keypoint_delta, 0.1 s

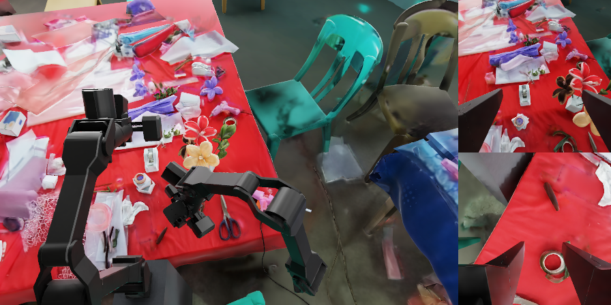R -149 850 325, -32 94 -9, -61 -13 78, 41. L -265 571 478, -2 64 76, 100 -1 3, 85. Camera 975, -1 83 56, 100 1 0

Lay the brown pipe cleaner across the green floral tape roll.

R443533509523497484511506460 L500500500505500500496500500
